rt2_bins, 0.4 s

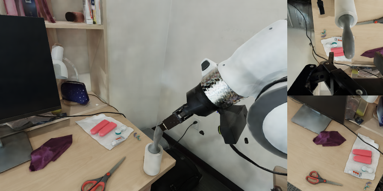R 473 -47 252, 58 -6 -82, 11 99 0, 70. Camera 326 320 527, 51 -74 -44, -80 -59 7

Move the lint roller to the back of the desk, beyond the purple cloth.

0 142 127 100 127 124 129 52
